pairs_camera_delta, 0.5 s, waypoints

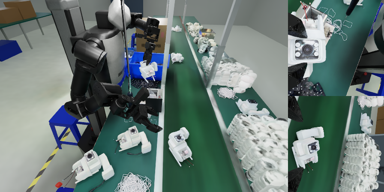R 91 141 745, 80 40 45, 15 60 -79, 92. L 13 -257 1126, -24 90 35, -33 -42 85, 54. Camera 819, 0 -78 -62

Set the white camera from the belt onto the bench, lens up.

L: position x=-28 y=+7 z=+16 rotation rx=+0.1 ry=+3.9 rz=+3.8 grip=-41
